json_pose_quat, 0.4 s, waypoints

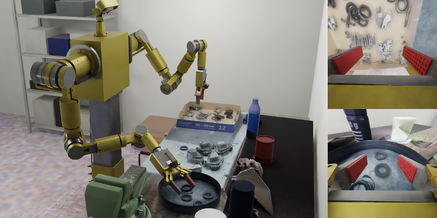R 573 -387 45, 77 -47 -43, -52 -85 -1, 67. L 405 439 132, -1 0 -100, 2 -100 0, 83. Camera 947 -1674 879, -32 88 -34, 94 34 0
{"right": {"position": [0.573, -0.387, 0.045], "rotation": [0.142, 0.815, -0.232, 0.512], "gripper": 0.067}, "left": {"position": [0.405, 0.439, 0.132], "rotation": [0.002, -1.000, -0.012, 0.007], "gripper": 0.083}}

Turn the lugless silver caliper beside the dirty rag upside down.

{"right": {"position": [0.574, -0.388, 0.097], "rotation": [0.142, 0.813, -0.232, 0.514], "gripper": 0.070}}
